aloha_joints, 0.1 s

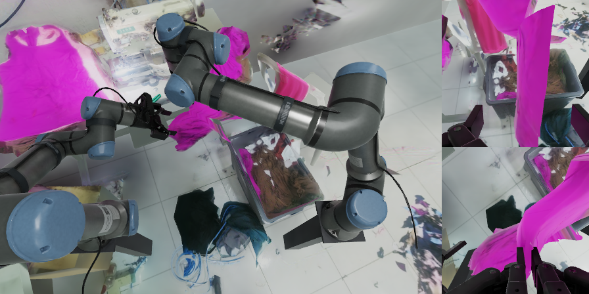R joints -24 -119 -59 -97 90 -280, 397 88 279, -3 -8 -100, -26 -96 9, 9. L joints -87 -77 -143 -37 41 72, 361 164 180, 19 -74 -65, -97 -25 0, 88. Camera -173 7 1049, 44 -2 -90, -4 -100 1
[-1.518, -1.347, -2.491, -0.648, 0.723, 1.261, 1.00, -0.420, -2.083, -1.031, -1.685, 1.562, -4.884, 0.10]

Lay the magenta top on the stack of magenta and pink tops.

[-1.518, -1.348, -2.491, -0.648, 0.723, 1.261, 1.00, -0.420, -2.083, -1.031, -1.685, 1.562, -4.884, 0.00]
